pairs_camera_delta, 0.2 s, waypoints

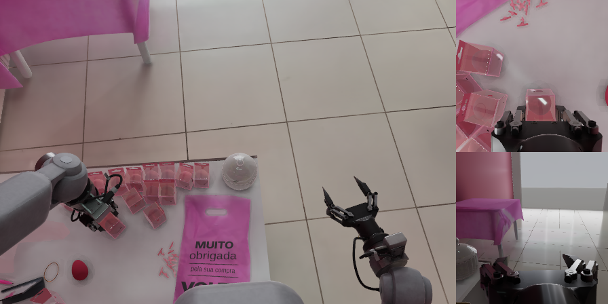R 286 81 1038, -30 -71 64, 95 -29 12, 88. L -321 194 1102, 7 48 87, -63 71 -33, 42. Camera 1116, -1 -44 -90

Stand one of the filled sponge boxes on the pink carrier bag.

L: position x=+0 y=+0 z=+0 grip=-7
